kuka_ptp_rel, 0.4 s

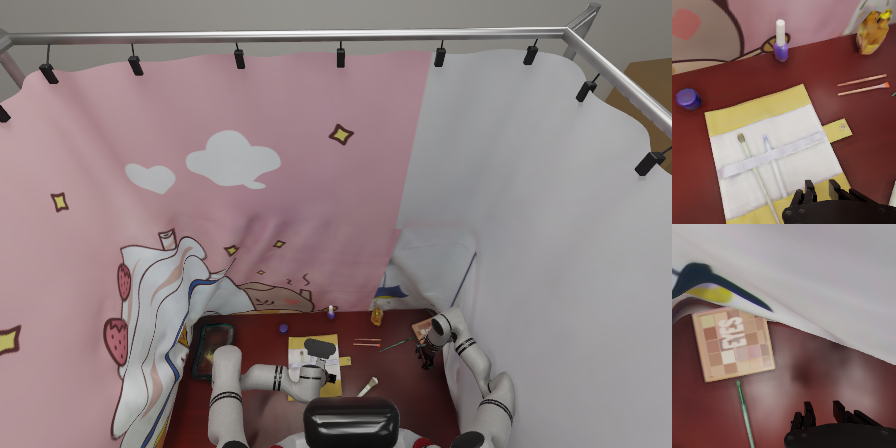R joints 37 88 -112 -72 57 87 107, 340 -289 70, 0 0 -100, -99 -17 0, 27. L joints -57 -99 151 103 142 78 -261, 301 61 81, 31 -9 -95, -28 -96 0, 21. Camera -56 33 1316, 64 -2 -77, -3 -100 0

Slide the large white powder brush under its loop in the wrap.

R: PTP_REL {A1 -0.04, A2 0.01, A3 0.05, A4 -0.04, A5 -0.03, A6 0.01, A7 0.02}
R: GRIP(27.7)
L: PTP_REL {A1 -2.47, A2 -6.31, A3 8.15, A4 -1.22, A5 7.50, A6 -9.11, A7 8.90}
L: GRIP(28.5)
